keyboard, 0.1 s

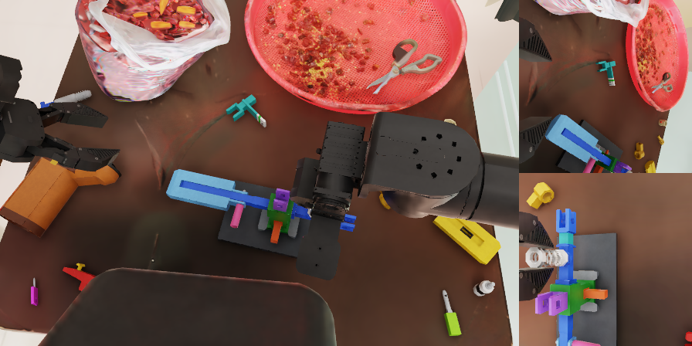R 98 678 288, 8 97 24, -97 2 24, 24. L -262 641 392, 67 67 31, 42 0 -91, 68. Camera 819, 0 89 45, 100 0 0

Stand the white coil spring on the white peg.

R> f1 x12
